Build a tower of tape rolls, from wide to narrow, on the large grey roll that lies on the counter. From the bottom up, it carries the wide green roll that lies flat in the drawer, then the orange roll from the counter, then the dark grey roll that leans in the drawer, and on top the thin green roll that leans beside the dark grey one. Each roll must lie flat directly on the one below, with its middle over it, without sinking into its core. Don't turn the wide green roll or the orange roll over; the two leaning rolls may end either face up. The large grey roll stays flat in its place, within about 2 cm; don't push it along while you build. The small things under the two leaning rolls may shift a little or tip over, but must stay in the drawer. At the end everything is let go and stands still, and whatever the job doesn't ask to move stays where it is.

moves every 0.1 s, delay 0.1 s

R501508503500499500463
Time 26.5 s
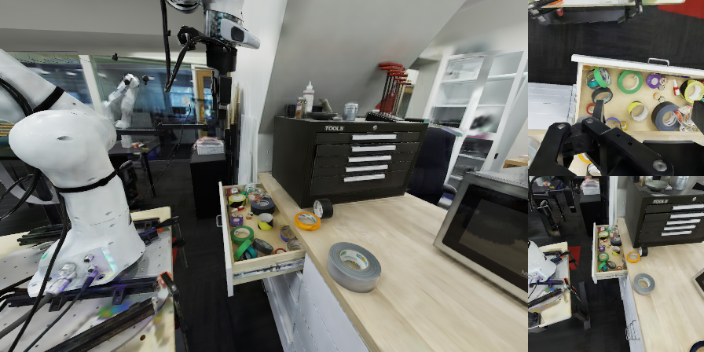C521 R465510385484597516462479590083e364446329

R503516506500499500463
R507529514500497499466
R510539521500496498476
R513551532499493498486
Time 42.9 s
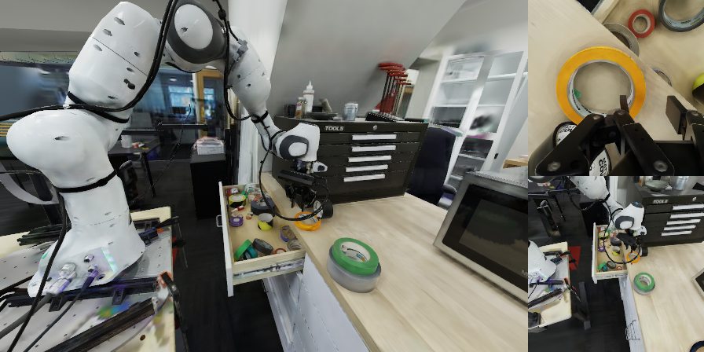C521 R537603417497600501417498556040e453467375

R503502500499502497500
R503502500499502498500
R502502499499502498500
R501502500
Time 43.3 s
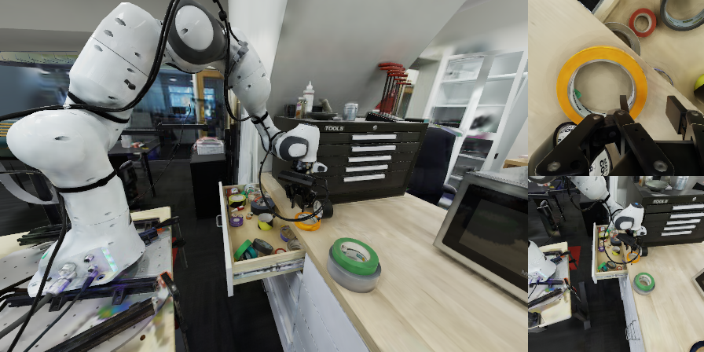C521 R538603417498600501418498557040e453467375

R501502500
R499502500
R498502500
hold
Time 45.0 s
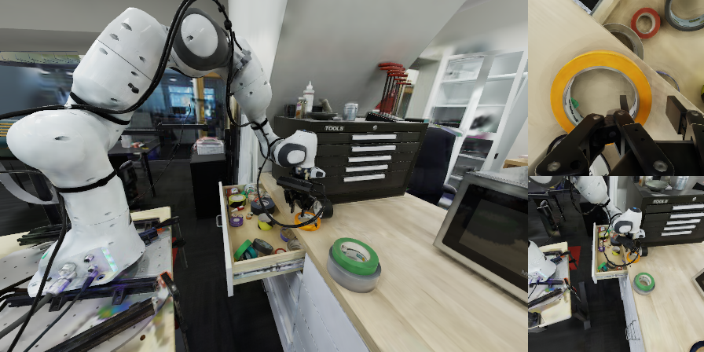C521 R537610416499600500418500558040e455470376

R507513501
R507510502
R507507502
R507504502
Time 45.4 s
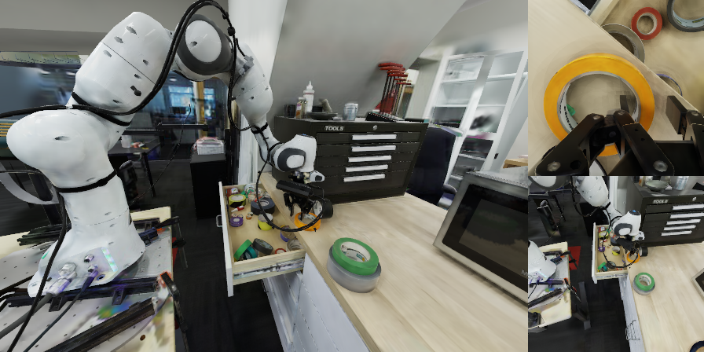C521 R537613416499600500418500558040e456472377

R507502501500500500491
R507502501500500500491
R505502501500500500493
R503502500
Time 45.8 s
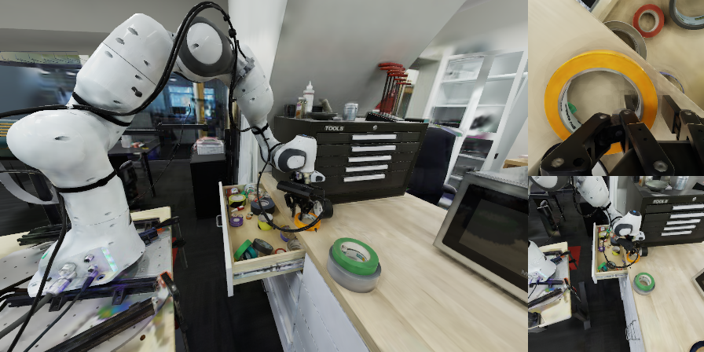C521 R538614417500600500418500558030e457473377

R501501499
hold
R500499498
R499499498
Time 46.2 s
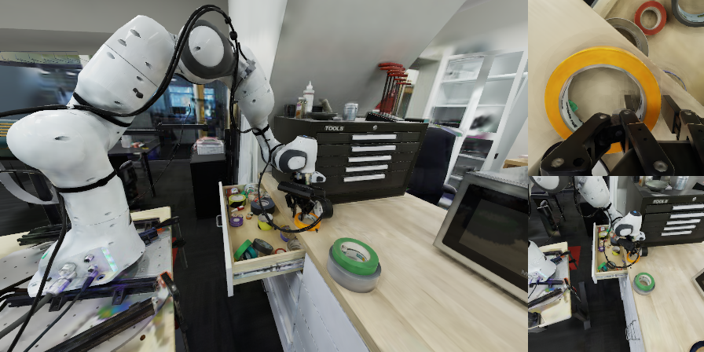C521 R539614417500600500418500558030e457474377

R499499498
R499499498
R499499498499500501470
R499499499500500500470
R499499499500500500473
R499499500500500500480
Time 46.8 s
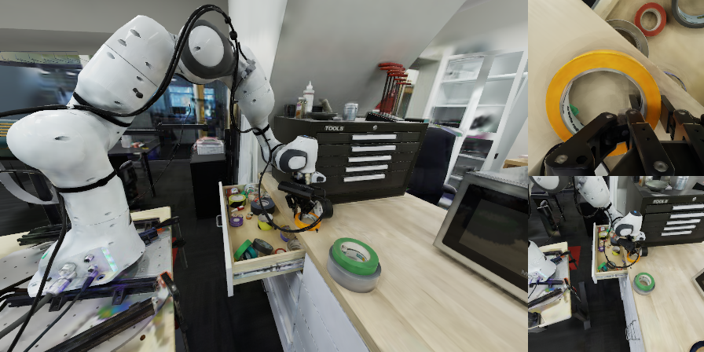C521 R539614417500600500419500558021e457474377

R499499500500500500480
R499499500500500500480
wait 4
R496492499
R493484498
R487470495
R481457492
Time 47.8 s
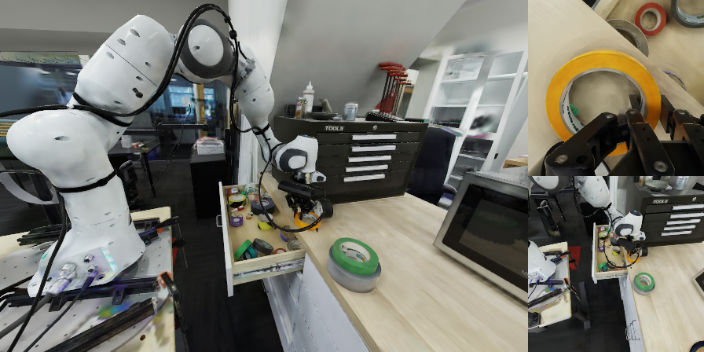C521 R539613417500600500419500558021e457472377

R484446476500501500490
R489440461500503500490
R500445442500505500490
R509453430500507500490
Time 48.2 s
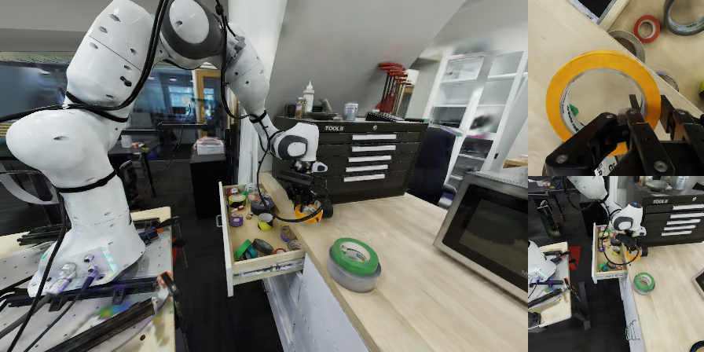C521 R538600411500600499420500560021e451464373

R517465424501508499490
R522475425501508499490
R526484428502508500490
R529489432503508500490
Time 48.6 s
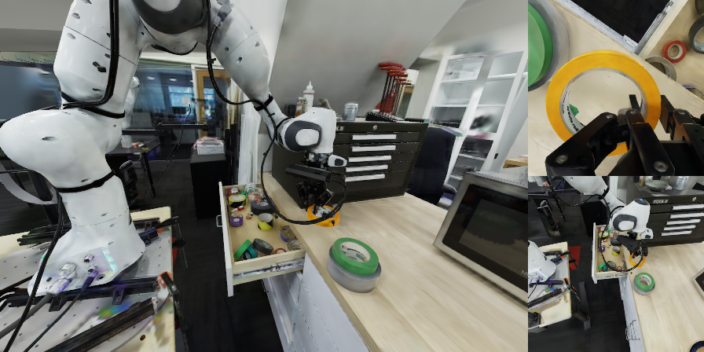C521 R545589387502600498426503567021e448458364

R532495439503507500490
R535500444503505500490
R533509456503503500490
R531516466
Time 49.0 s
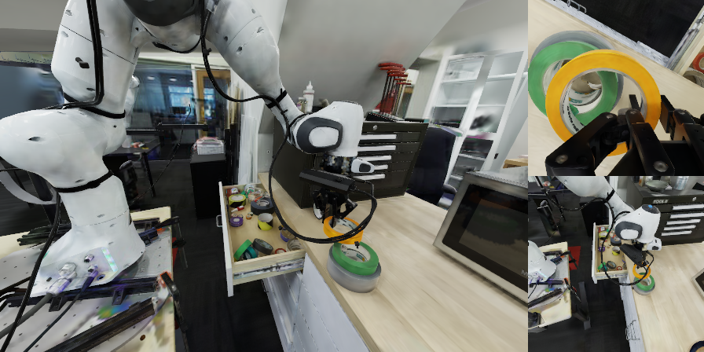C521 R552586367502600498432503573021e450458358

R523521482
R517522494
R512516502
R510510506
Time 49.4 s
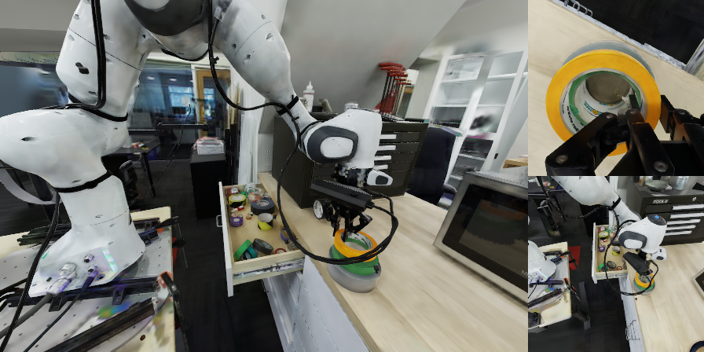C521 R557591357501600498433502575021e455463355

R509504506
R508502506502498499490
R507502505
R504502504
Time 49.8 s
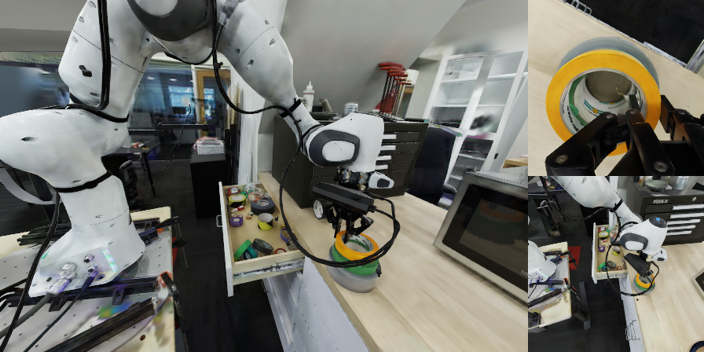C521 R559592358501600499433501574021e456464356

R502502503
R500502502
hold
hold
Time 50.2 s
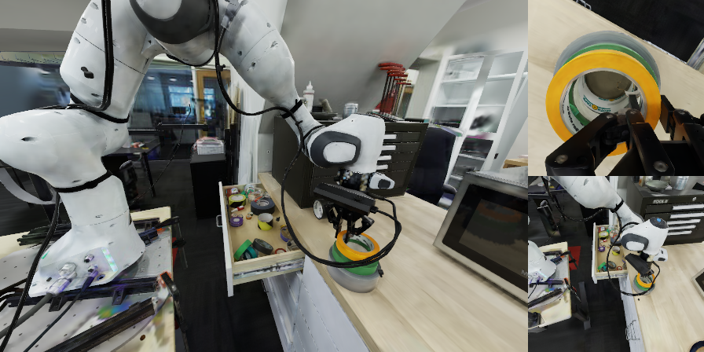C521 R560593359501600500432501573021e457465356

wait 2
R501502500
R501505500
R502508500500501501490
R503510500
R504509500
R504508500500500501490
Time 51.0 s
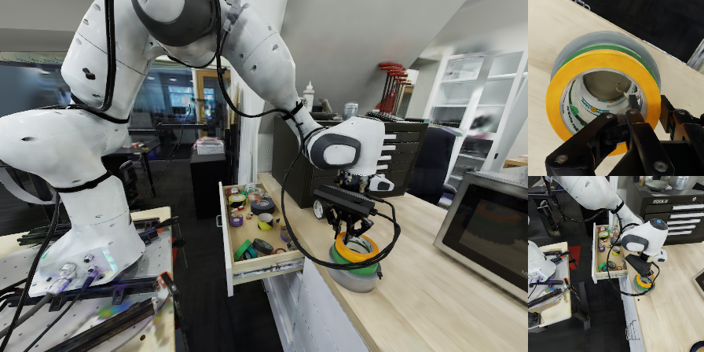C521 R560594359501600500432500574021e458466356

R503505500
R502503500
R501502500
R500502500
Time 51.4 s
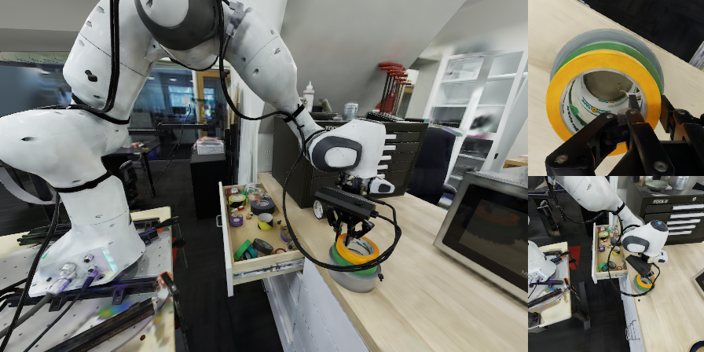C521 R560596359500600500432500573021e459467356

R500502500500500501529
R500502500500500501528
R499502500500500501528
R499501500500500501520
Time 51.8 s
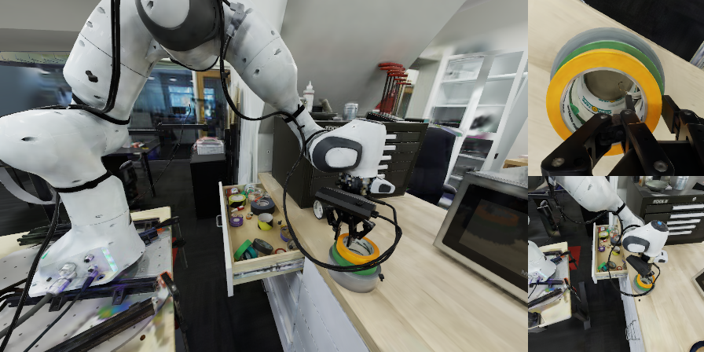C521 R561596359500600500432500573034e459468356

R498500499500501501510
hold
R499498499
hold
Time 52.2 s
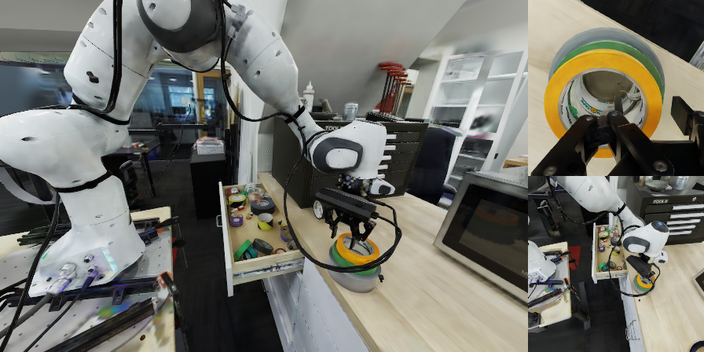C521 R561596359500600500432500573049e460468356

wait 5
R499491500
R499482500
R498465501
R497451502
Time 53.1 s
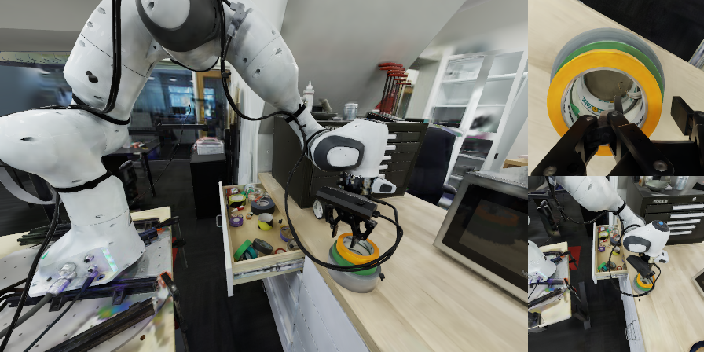C521 R561594359499600500432499574049e459467356

R480457519499500501500
R463469536
R447491552496500503486
R435508561495499504486
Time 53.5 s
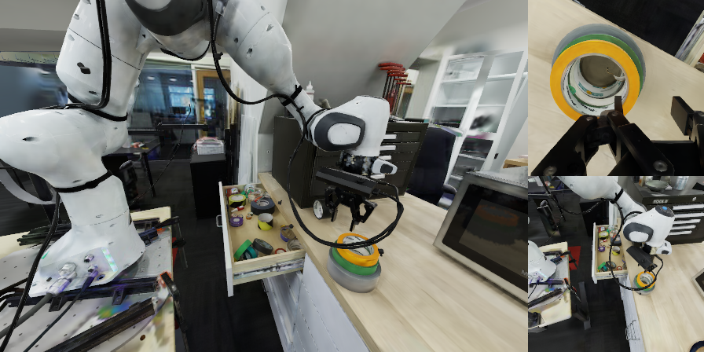C521 R558583365498600501433498574048e454461357

R431520561493499504489
R433525557493499503500
R437528552492499502500
R439530549492499502500
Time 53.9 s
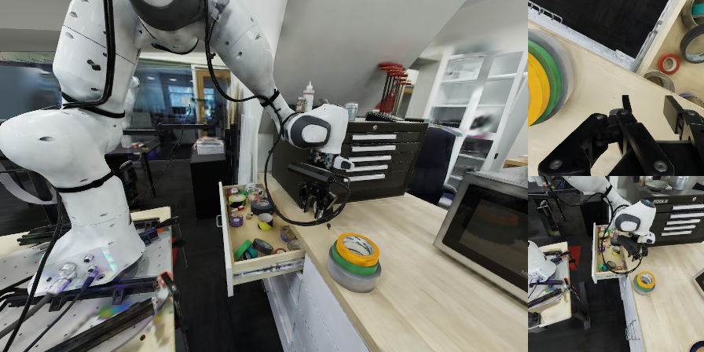C521 R539589385491600497433496574035e448458364

R442533547493499502500
R443536546493499502500
R446543543493499501500
R449549542493499501500
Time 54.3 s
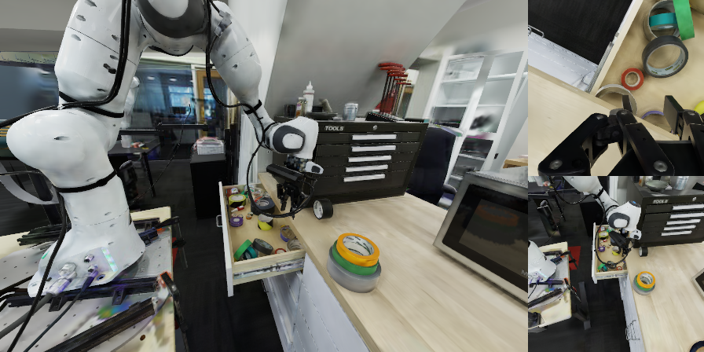C521 R523597399486599492433496574035e445457370

R452557538494499501500
R455563535494499501500
R462566525495498500500
R468568518496498500500
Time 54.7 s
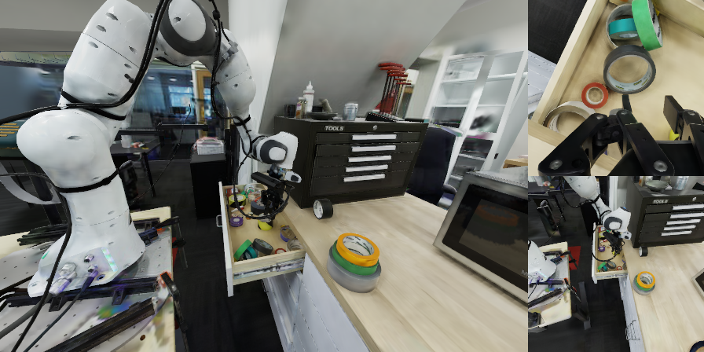C521 R504613413480597486433497574035e447464380

R479562508497498499500
R487555501497499498500
R496541499498499497500
R501530499499499497500
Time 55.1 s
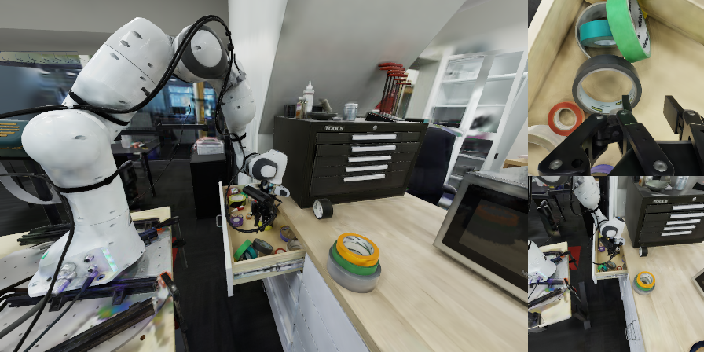C521 R495631416478596483433497574035e451472387

R504517501499498497500
R506509502499498497500
R506505502499498497500
R505503501499498497500
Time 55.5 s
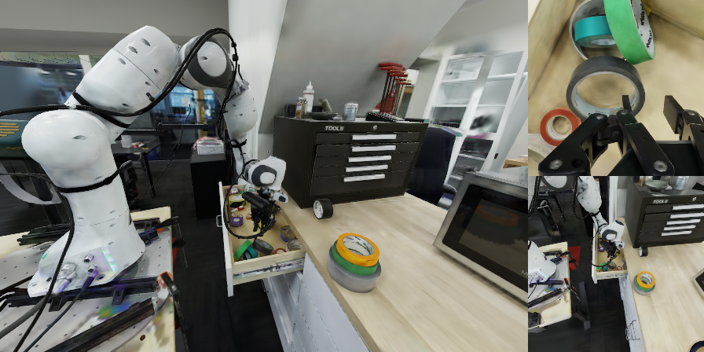C521 R495636416478596483433498575035e453476388

R504504500499498497500
R503504500499498497500
R503504500499499497500
R501503500
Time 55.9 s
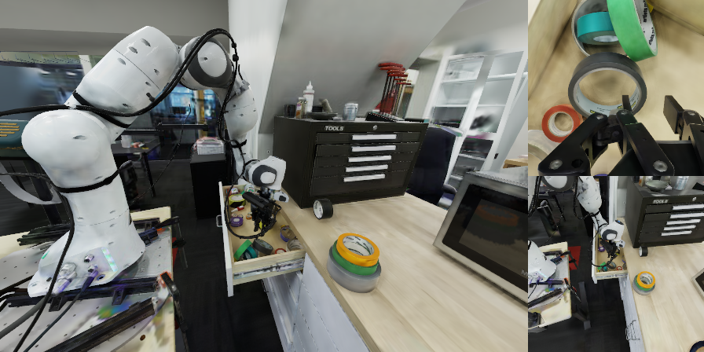C521 R495636416479596483433499574035e453477388

R501502500
hold
hold
hold
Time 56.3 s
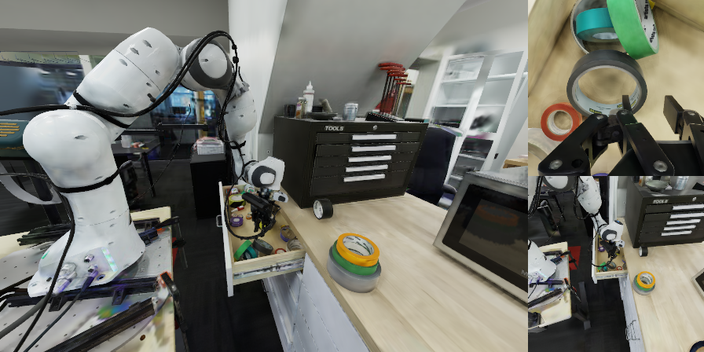C521 R496637416481596482432500574035e453477389

hold
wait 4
R499504499
R499508499500499500500
R498514498
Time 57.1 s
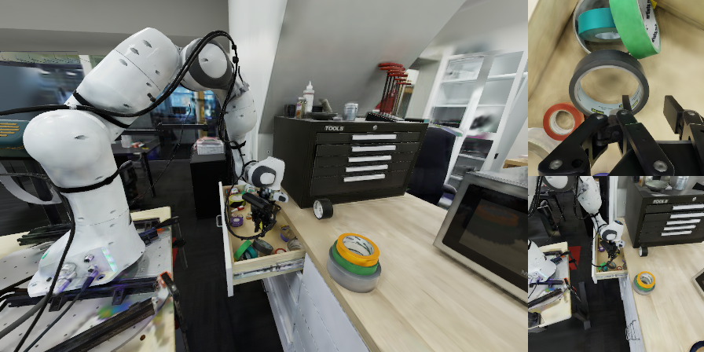C521 R496637416481597482432500574035e453477389

R497518497
R497520496
R497521496
R499519497
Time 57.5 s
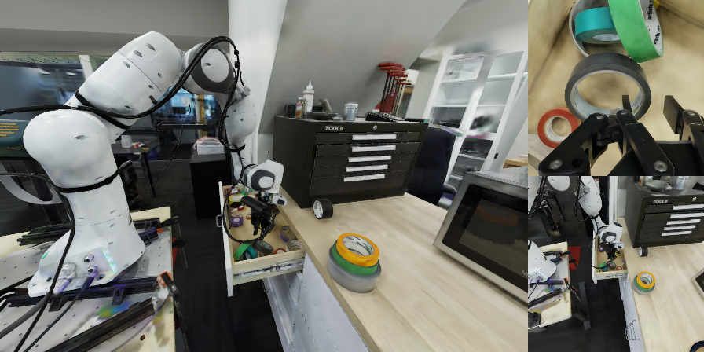C521 R495641415481597482432500573035e454480390

R499518498
R501515499
R501512500
R502508501
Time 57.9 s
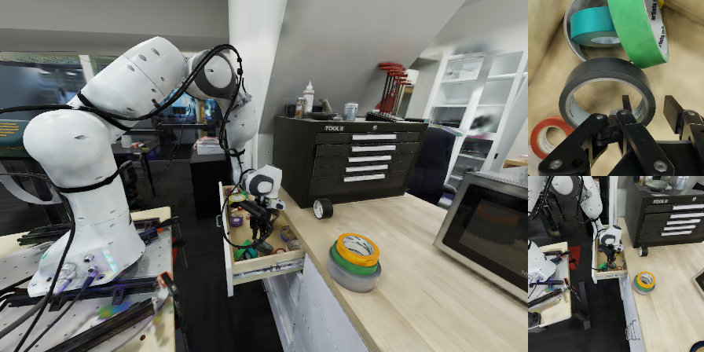C521 R494645414481596482432500573035e455483391

R502505501
R503503501501499500491
R502503501501499500491
R502502501500499500494
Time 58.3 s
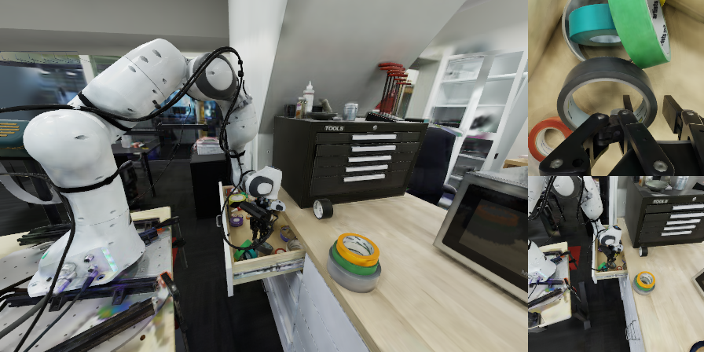C521 R494646414481597482432500573029e456484391

R501503501
R501502501
R501502500
hold
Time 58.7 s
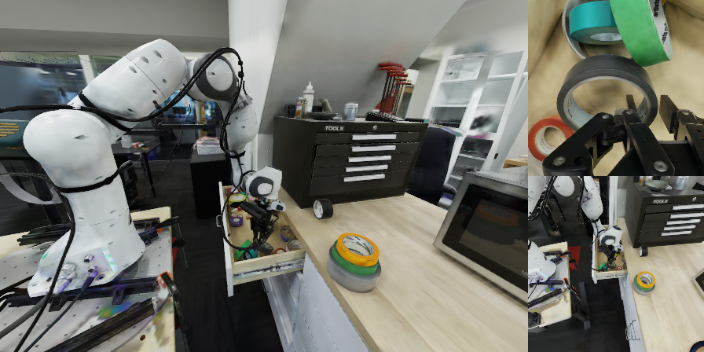C521 R494647414481597482432501573027e456484391

hold
hold
hold
R500499500500500501474
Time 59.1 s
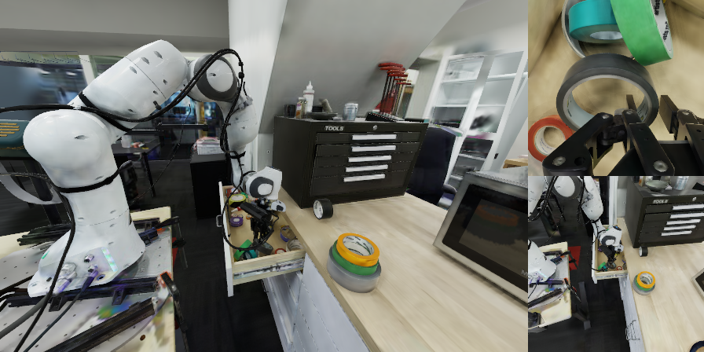C521 R494647414482597482432501573027e456484391

R500499500500500501474
R499499499500500501477
R499500499500500501486
R499501500501500501486
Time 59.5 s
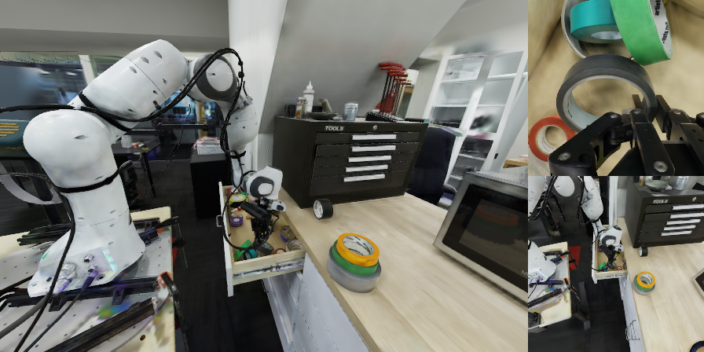C521 R495647414481597482432501573014e456484391

R499501500501500501486
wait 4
R501492502
R503483504
R505465504
R506447504
R510426498502499500490
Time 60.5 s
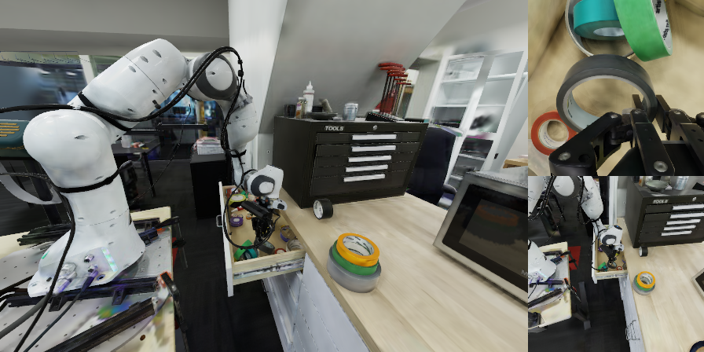C521 R496644415482597482431501572014e455482390

R513412491503497499490
R517406478506493497490
R520406468509490496490
R524413457511487495490
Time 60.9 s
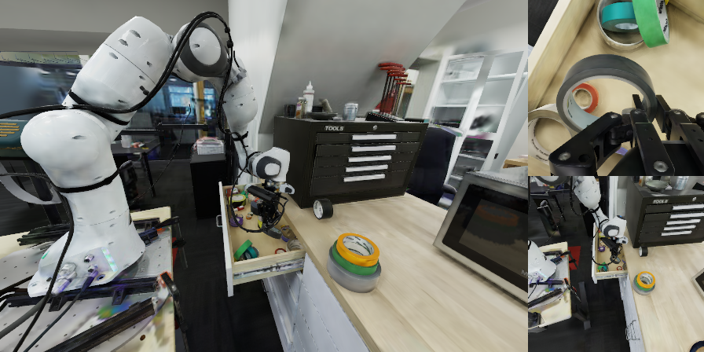C521 R504624414485598485428500569014e450470384

R526419451513484494490
R529428447515482493490
R531434447517481492490
R535442447518480491490
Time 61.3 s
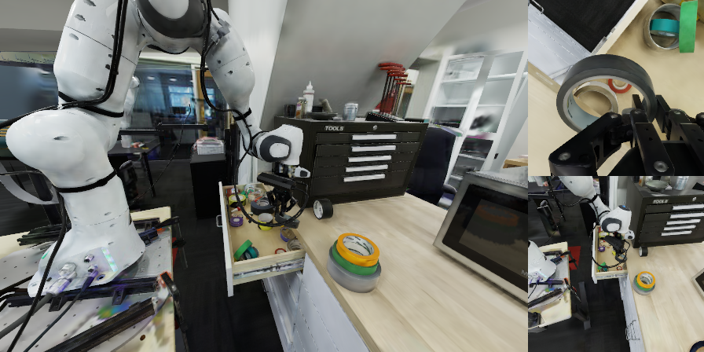C521 R517602400492600495417496556014e444456369

R539448446518480490490
R543455445518480489490
R546461445517480489490
R550468444516481490490
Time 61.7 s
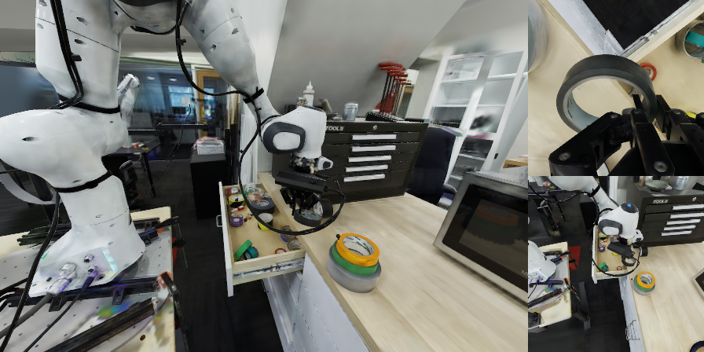C521 R531588382500599512407495536014e440450356

R554473444515482491490
R554482448513485493490
R555492451512488494490
R548507464509491496490
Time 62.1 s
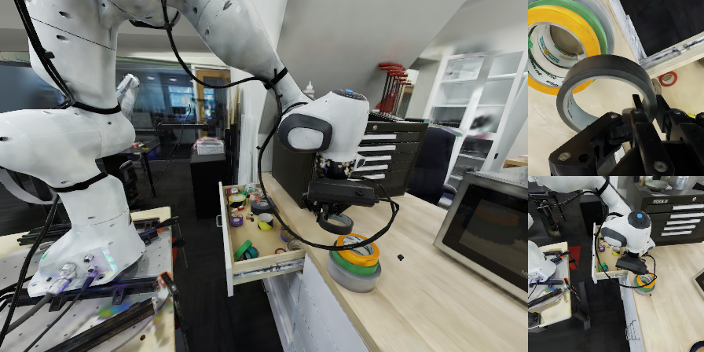C521 R545580362505597524402500519014e443452347

R540518474507494498490
R528522490506497499490
R518520501505499499490
R512511507504500499490
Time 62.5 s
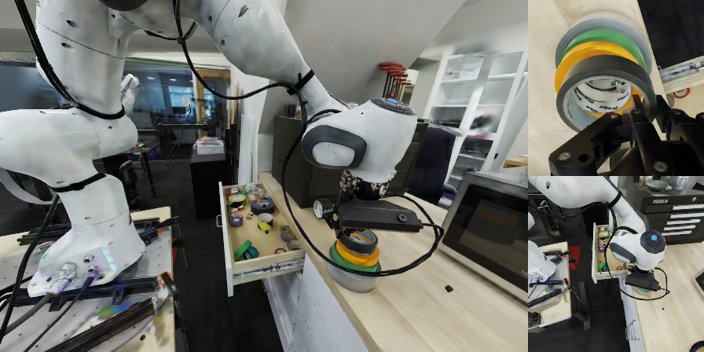C521 R555585351505596529401501513014e451458341

R508502508503500499490
R507496506503501498490
R506493504502501498490
R505494504502501498490
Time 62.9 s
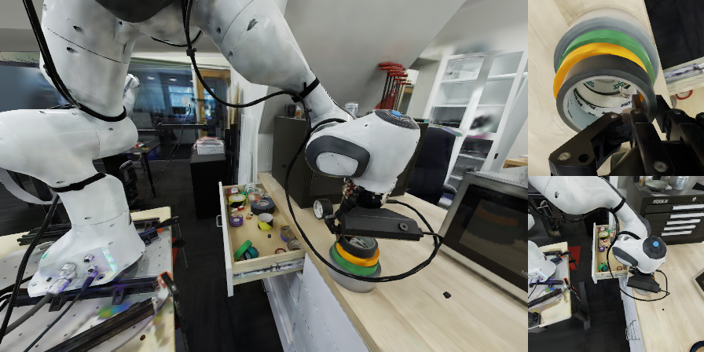C521 R556588352504595530401501512014e453461340

R504494504
R503495503
R502497501
R501498500
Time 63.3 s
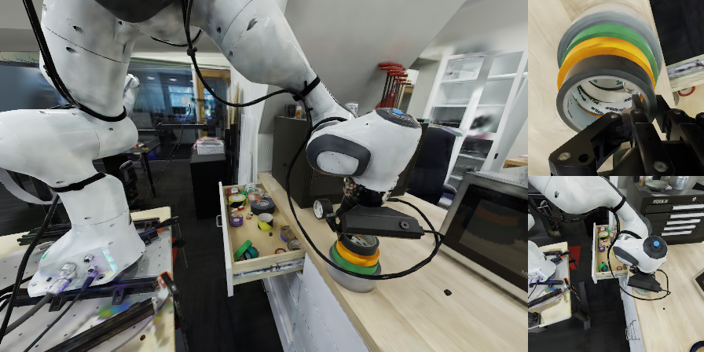C521 R557587353505595531401501513014e453461340

hold
hold
hold
hold
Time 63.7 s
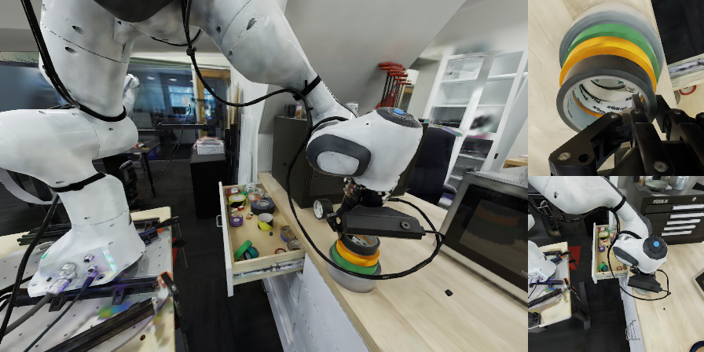C521 R557586353506595532401502513014e453461340

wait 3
R499502500
R500505500500500501490
R500507500
R501509501500500502490
R501510501
R502511501
R502509501
R503507501
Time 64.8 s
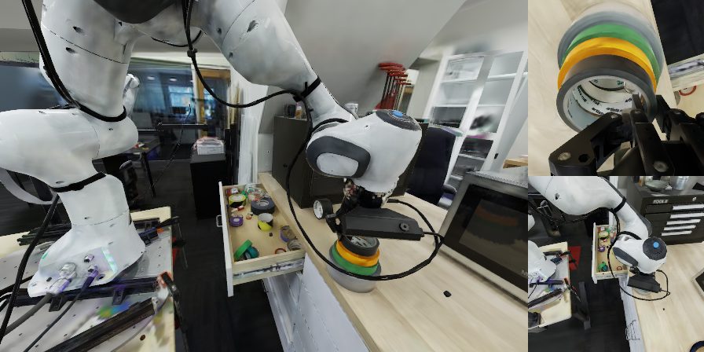C521 R557588353506595532401501513014e454461340

R504506500
R504505500
R504505500500500501529
R504505500500500501529
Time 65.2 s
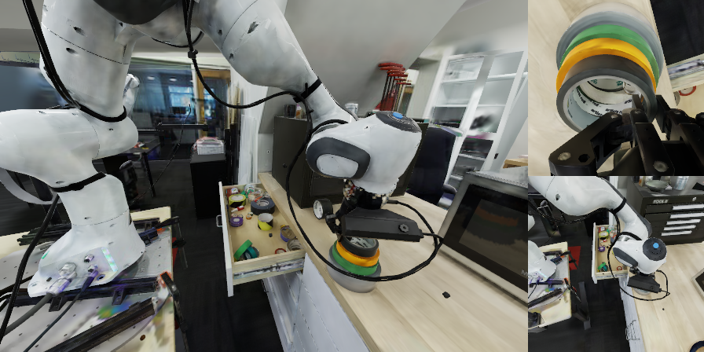C521 R557588353505595532401501513014e454462340

R503504500500500501528
R501503501500500502519
R500502501500500502509
hold
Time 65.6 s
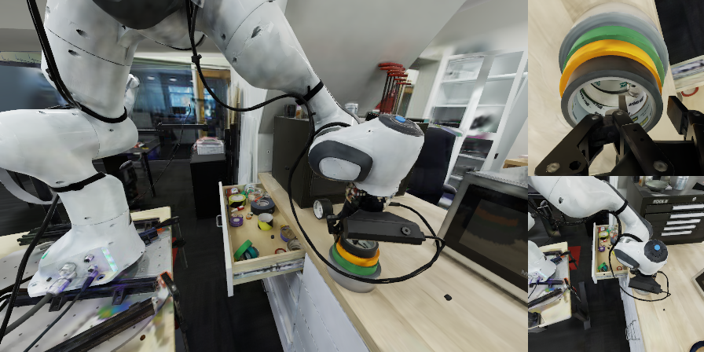C521 R558589353505594532401501513042e455463339

hold
R498499499
R498499499
R498499498
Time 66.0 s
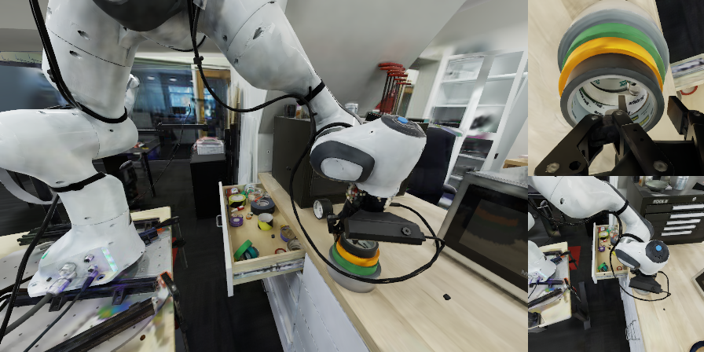C521 R558589354504594533401500513042e456463339

R498499498
R498499498
R499490498
R499481499
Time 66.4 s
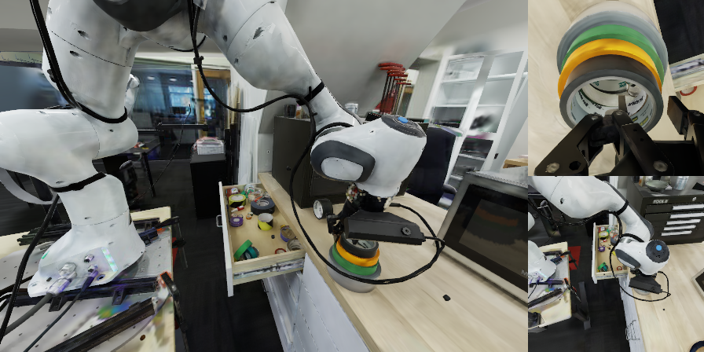C521 R558589353504595532401499513042e455463340

R497464501
R495450503
R475457519496495499500
R456469535494490499500
